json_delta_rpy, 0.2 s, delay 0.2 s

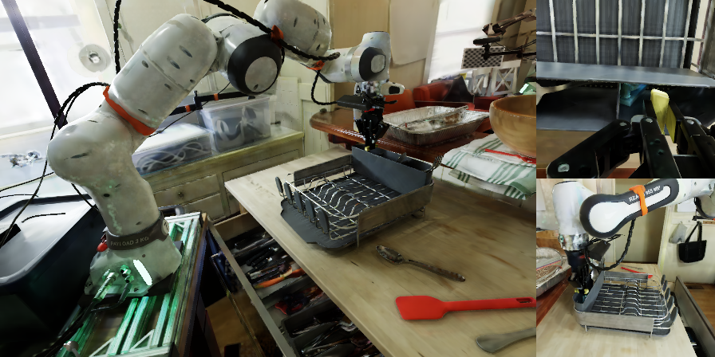R 701 299 169, -1 -1 -100, -33 95 0, 14. Camera 293 -541 503, 4 90 -43, 99 -10 -12

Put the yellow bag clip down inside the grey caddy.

{"arm": {"position": {"x": 0.1, "y": -0.4, "z": -5.4}, "rotation": {"roll": 0.3, "pitch": 0.5, "yaw": 0.0}, "grip": 0.00}}
